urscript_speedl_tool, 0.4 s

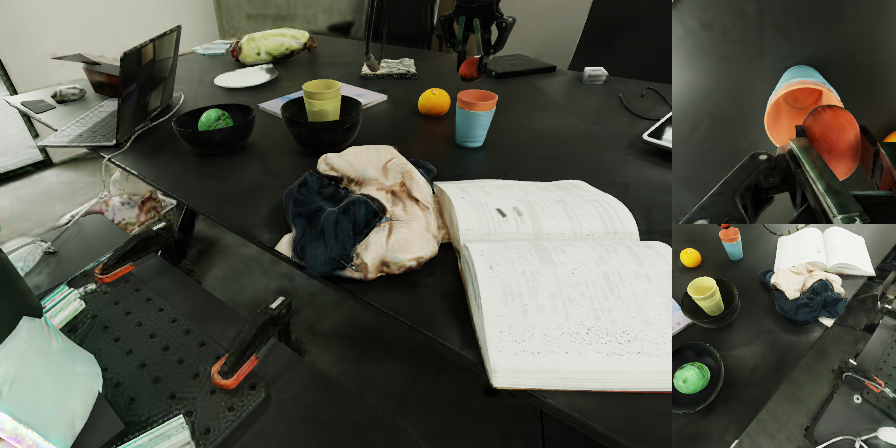R 253 212 789, 11 99 9, -71 2 70, 40. Camera 371, -2 59 81, 100 3 0

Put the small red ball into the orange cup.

speedl(in_tool([-0.003, -0.018, 0.008, 0.00, -0.01, -0.03]), a=5)
rq_move(255)
